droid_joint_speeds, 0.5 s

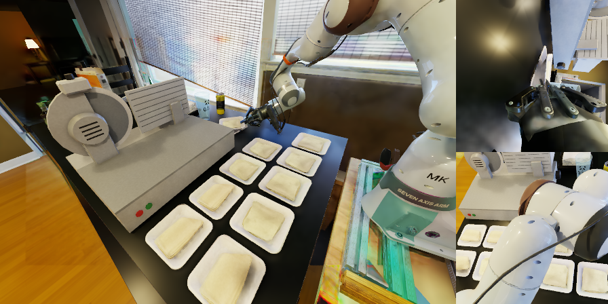R joints -34 50 -1 -99 90 120 -54, 659 -244 40, 71 54 -44, 35 28 90, 9. Camera 198 494 473, 50 -63 -59, -80 -60 -4

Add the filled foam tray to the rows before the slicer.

[-0.06, -0.05, 0.02, -0.04, 0.01, -0.11, 0.01, 0.90]
